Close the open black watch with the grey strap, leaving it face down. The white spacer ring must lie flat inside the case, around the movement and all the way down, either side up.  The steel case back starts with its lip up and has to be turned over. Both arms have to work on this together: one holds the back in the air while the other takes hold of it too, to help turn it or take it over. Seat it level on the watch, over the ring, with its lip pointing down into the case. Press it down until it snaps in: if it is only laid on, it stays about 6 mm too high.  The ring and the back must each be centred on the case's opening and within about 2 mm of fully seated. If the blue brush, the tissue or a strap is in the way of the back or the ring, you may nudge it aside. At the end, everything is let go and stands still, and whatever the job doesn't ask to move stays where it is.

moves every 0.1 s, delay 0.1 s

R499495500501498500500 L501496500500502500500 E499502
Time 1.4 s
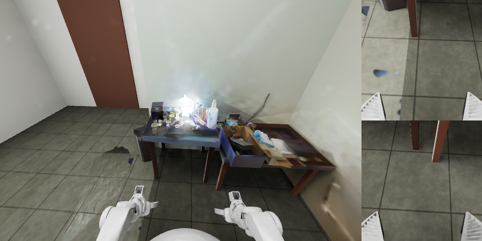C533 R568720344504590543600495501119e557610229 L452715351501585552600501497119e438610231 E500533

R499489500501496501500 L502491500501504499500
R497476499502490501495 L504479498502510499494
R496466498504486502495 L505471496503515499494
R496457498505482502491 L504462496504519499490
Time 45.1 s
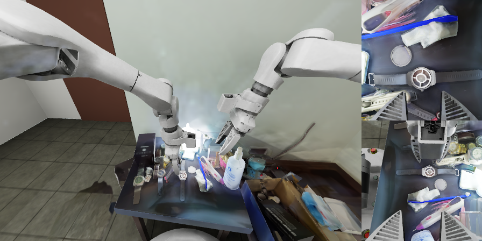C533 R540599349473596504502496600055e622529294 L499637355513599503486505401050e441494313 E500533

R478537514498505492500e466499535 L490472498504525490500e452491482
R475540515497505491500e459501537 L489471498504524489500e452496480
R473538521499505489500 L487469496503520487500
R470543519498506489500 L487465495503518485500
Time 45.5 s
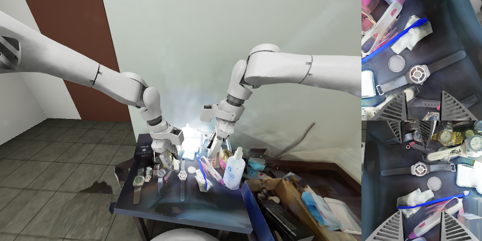C533 R532612356484599505510497599055e608530307 L493627354528596502454515412050e423490305 E500533

R469548516497506489500 L486460496503510479500
R470547516497506489500 L484457497501502474500
R475545514498505491500e442514516 L482453497501499472500e439535455
R478541511499504493500 L481451496501499472500e450538457
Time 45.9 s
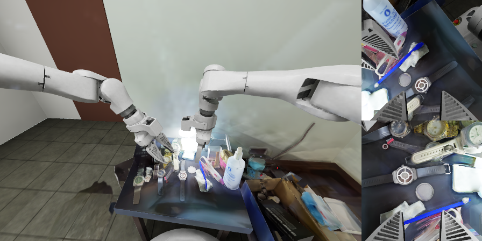C533 R522630364500600503519498598055e585537318 L488611351555584499450532419050e402495292 E500533

R486536505500501497500 L481459495500498475500
R493532500 L483464495500499478500
R499523499e495506500 L488476497500499485500
R499515500e496498501 L492486498500499491500
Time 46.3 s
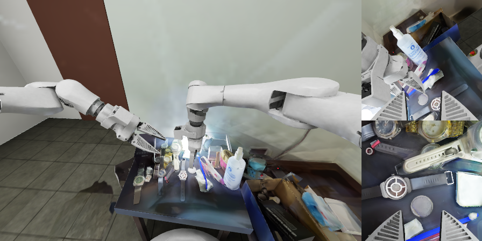C533 R517643366504600502521497598055e574543320 L482594349579561500464547419050e389507280 E500533

R499504504 L496495498500500496500
R499500502 L498499499e501499503
hold
L500498502
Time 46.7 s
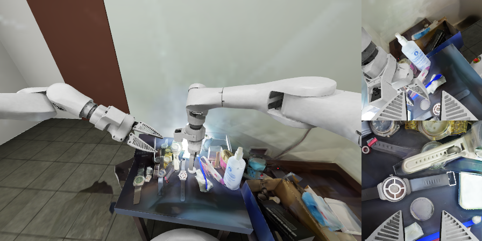C533 R517646366504600502521497598055e574543320 L481592348582557500467548419050e388509278 E500533

L500499502
hold
hold
hold
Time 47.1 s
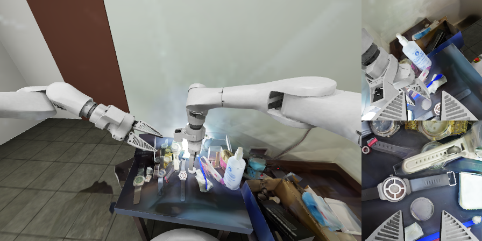C533 R517646366504600502521497598055e574543320 L481591348582557501467549419050e388508278 E500533

hold
R500504500499500499492
R500507501499501499492
R500511502
R500516501
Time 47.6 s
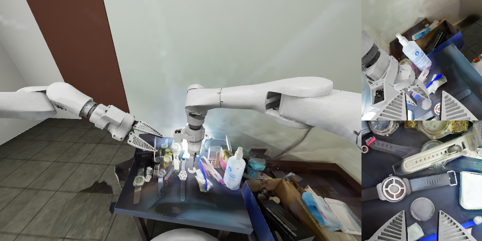C533 R517647366505600501521498598046e573543320 L481591348582557501467549419050e388508278 E500533

R500517500e499500500
R501516500e499497501
R499507505
R499506503
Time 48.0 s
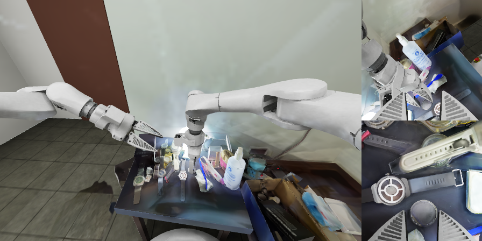C533 R518653366505600501521498598046e572544320 L481591348582557501467549419050e388508278 E500533

R499506501
R500507500
R500506500e499494501
R500506500e499492502
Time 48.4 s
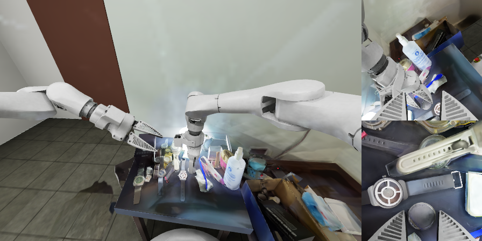C533 R517655366505600501521498598046e571544320 L481591348582557501467549419050e388508278 E500533

R499501504
R499502503
R499503503
R500502503
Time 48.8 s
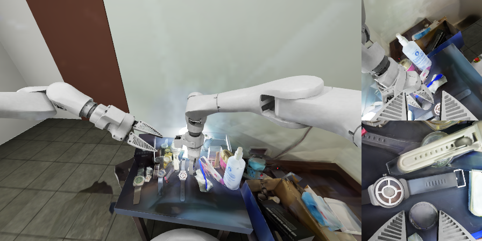C533 R517655366505600501522498598046e571542320 L481591348582557501467549419050e388508278 E500533

R500502503
R500502502
R500502502
R500502503
R500502503
R501502502
R501502502
R501502503
R501502503
R501502502
R501502502
R501500503
R501498503
R501498502
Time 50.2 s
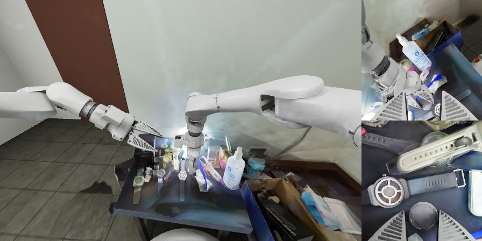C533 R517655366505600501522498598046e571542320 L481591348582557501467549419050e388508278 E500533

R500500501
hold
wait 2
R499501501501499500500
R499502501
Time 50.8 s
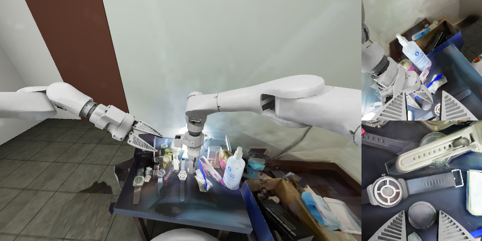C533 R517655367505600502521497598046e571542320 L481591348582557501467549419050e388508278 E500533

R499502500
R499502500e499492502
R499502500e498491502
R500500500 B500500500
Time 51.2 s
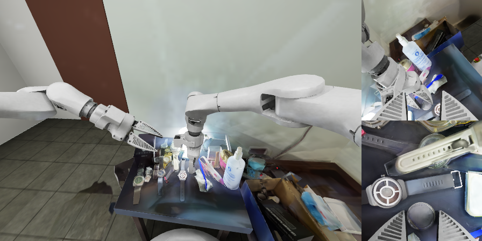C533 R517655366505600502521497598046e571542320 L481591348582557501467549419050e388508278 E500533

R500500500500500500500
R502501497
R501498499
hold
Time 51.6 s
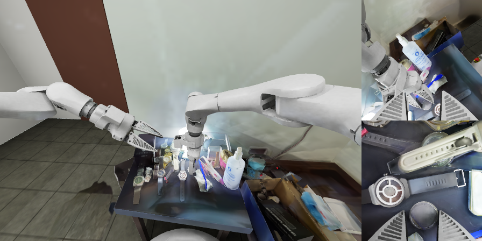C533 R517655366505600502521498598046e571541320 L481591348582557501467549419050e388508278 E500533

hold
hold
R499500502
R498500504
R499501505
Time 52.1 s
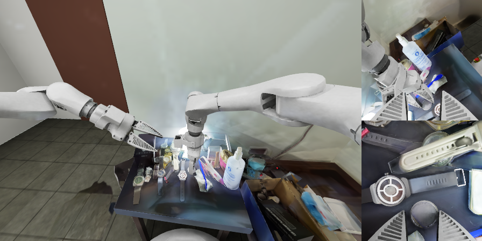C533 R517655366505600501521498598046e571541320 L481591348582557501467549419050e388508278 E500533

R500502503
R501502502e502494501
R501502501e502494501
R499499504
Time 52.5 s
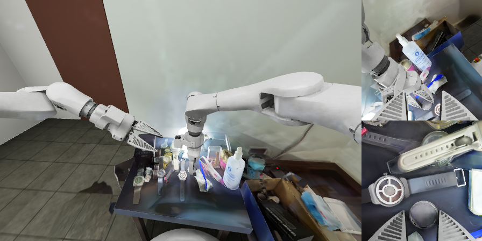C533 R517655366505600501521498598046e571540320 L481591348582557501467549419050e388508278 E500533

R499501502
hold
hold
hold
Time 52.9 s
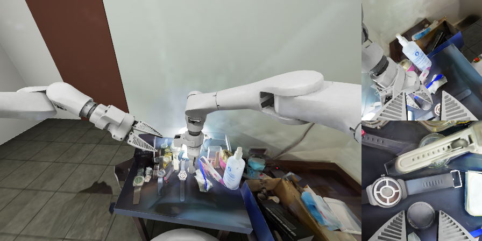C533 R517655367505600502521497598046e570540320 L481591348582557501467549419050e388508278 E500533

hold
hold
hold
hold
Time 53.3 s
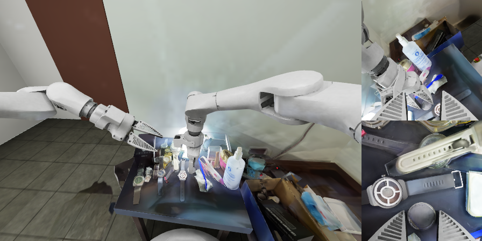C533 R517655367505600501521498598046e570540320 L481591348582557501467549419050e388508278 E500533

R500501500501500501500
hold
R500501499
R499502499
R499502499e499493501
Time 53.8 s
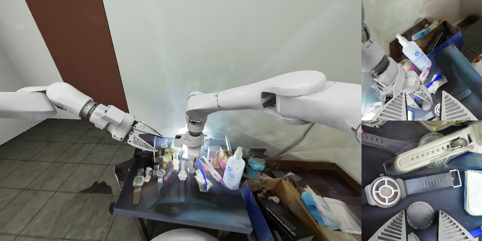C533 R517655367504600503521497598046e571539320 L481591348582557501467549419050e388508278 E500533

Re499492502
R500500504
R501501503
R501502501
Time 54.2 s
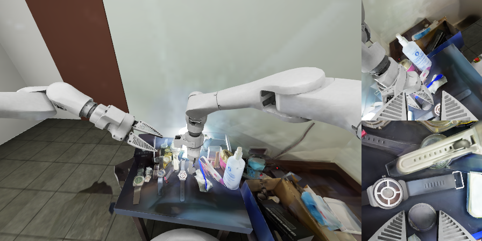C533 R517655367504600502521497598046e571538321 L481591348582557501467549419050e388508278 E500533

hold
hold
hold
hold
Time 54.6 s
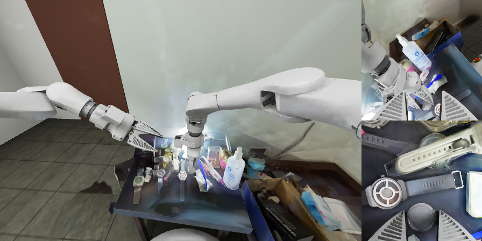C533 R517656367504600502521497598046e571538321 L481591348582557501467549419050e388508278 E500533

hold
hold
R501501500500499500487
R501500500500499500487
R500499500500500500493
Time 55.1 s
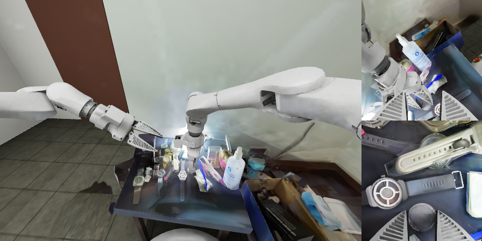C533 R517655367504600502521497598038e571538321 L481591348582557501467549419050e388508278 E500533

R501499499
hold
hold
hold
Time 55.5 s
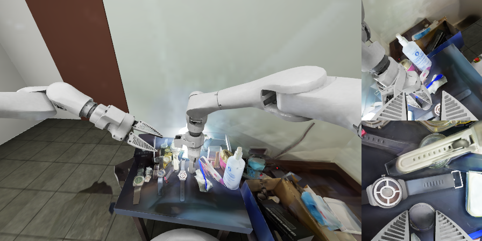C533 R517655367504600502521497598036e571537321 L481591348582557501467549419050e388508278 E500533

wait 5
R498501501
R497500502
R497500502
R497499502
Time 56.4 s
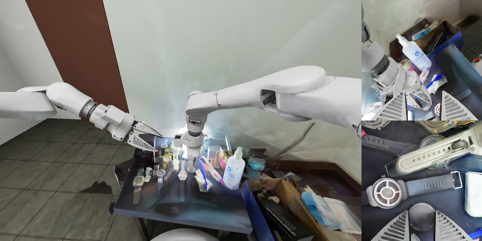C533 R517655367504600502521497598036e571537321 L481591348582557501467549419050e388508278 E500533

R498500502
R500500502e497495501
Re498495501
R499500503
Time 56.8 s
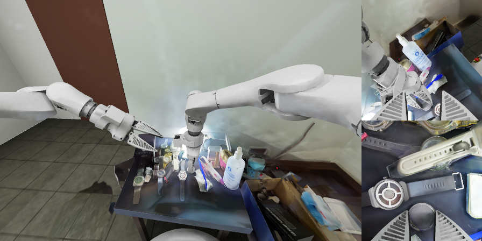C533 R516654367504600502521497598036e570536321 L481591348582557501467549419050e388508278 E500533

R499501502
R500502501
hold
hold
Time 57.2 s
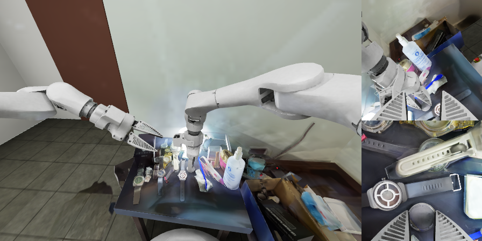C533 R516654367504600502521497598036e570535321 L481591348582557501467549419050e388508278 E500533

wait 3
R500494501
R499487501
R499473500
R500463499
R499448500 Le504493505
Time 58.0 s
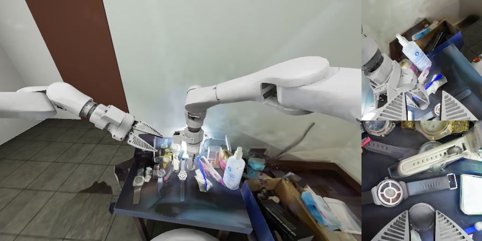C533 R516648367504600502521497598036e571531321 L481591348582557501467549419050e388508278 E500533

R499440499 Le505492506
R497448497497504510500 L501494504
R496459493493507520500
R498466493492509524500e557491486 L499502499
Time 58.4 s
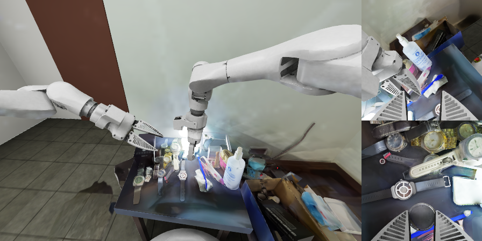C533 R514628365495600499523502597036e577520320 L481591348582557501467549419050e389506279 E500533

R496468492492509524500e552499483 L499502500
R497469492492509523500 Le506492506
R496469491491509523500 Le506491506
R496470490491509523500 L503495502501501498500
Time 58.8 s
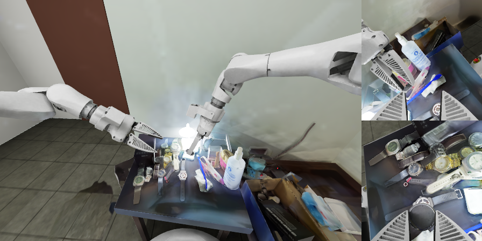C533 R512616362462592490531523592036e598520313 L481592348582557500467548419050e390505280 E500533

R496470490491509524500 L504497500500500496500
R497471490491509524500 L508497499499500493500
R497471490491509524500 L511493499499500489500
R496471490491509524500 L514492498498500486500
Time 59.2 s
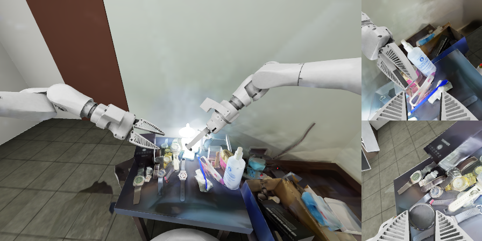C533 R509603357433573486531545584036e612527304 L484588349587550501471552420050e390506282 E500533

R497471490491509523500e525529473 L516491498498500484500
R497471489491509523500e522530472 L517492497498500483500
R499475487490509523500 L517493496498500483500
R499474488490508523500 L517493496498500483500
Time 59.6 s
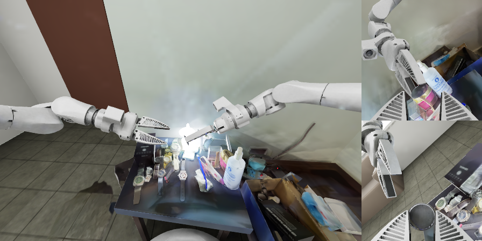C533 R507590354412545488523563574036e622537293 L490581349596528501483557420050e392513288 E500533

R498472490491508523500 L518493497498500484500
R498475491492508521500 L516495497498500486500
R498478491493507519500 L514495497498501487500
R499486492495504513500 L510498497498501491500e503525506
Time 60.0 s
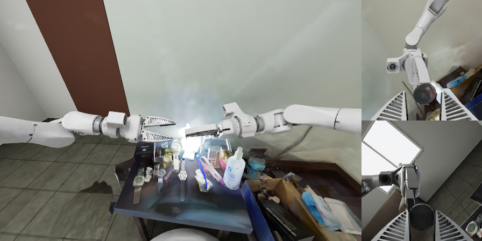C533 R505578350401515495508577564036e627544284 L497575349600507501497560420050e395522294 E500533

R500492494497502508500 L507502497499500494500e498521499
R499495497498501504500 L501511496497499498500
R499498498 L500510496
L500504498
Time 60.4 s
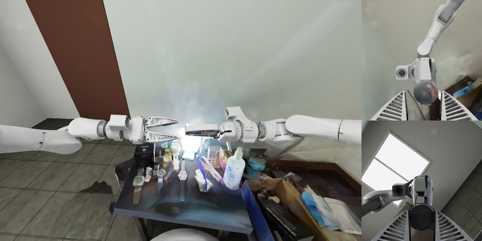C533 R505575349400505498503579561036e628547280 L499574349600499501501560420050e396528295 E500533

L501503498
L501503498
L501503498
hold
hold
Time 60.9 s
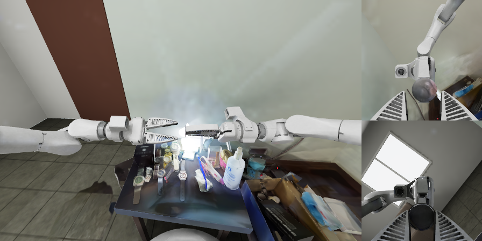C533 R505575349400505498502580560036e628547280 L499575348600499501501559419050e396529295 E500533

hold
hold
hold
L504500500
L507500499
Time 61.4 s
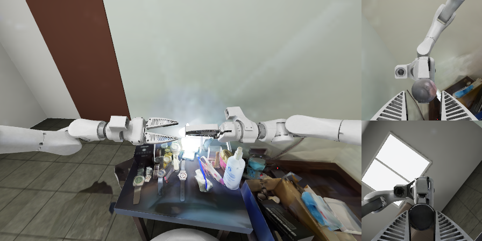C533 R505574349400504498502580560036e628547280 L500574348600499501501559419050e396528295 E500533

L512501499
L515501500
L514501501e496507496
L511501501e495508495
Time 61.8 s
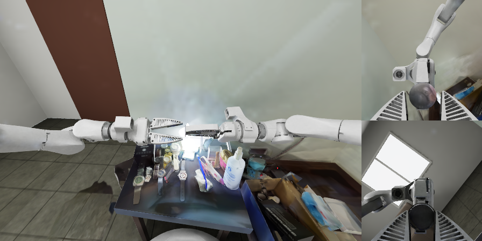C533 R505574349400504498502580560036e628547280 L505573348600498500501560420050e396528296 E500533

L504510498
L502506500
L501502502499500500491
L500503502499500500491
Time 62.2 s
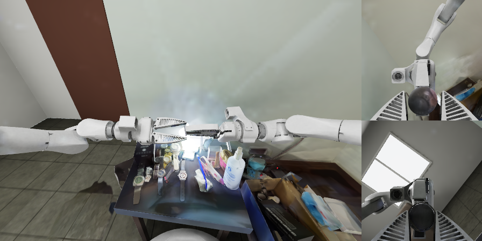C533 R505574349400504498502580560036e628547280 L507574347600499500501559419049e395530295 E500533

L499502502499499500495
L499502501
L499502501
L499502501
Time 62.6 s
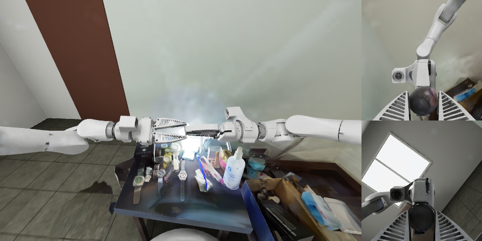C533 R505574349400504498502580560036e628547280 L507574348600498500501559419042e395530295 E500533

L499502501500500501492
L500502501500500501492
L500502501500500500493
L500501501500500500494
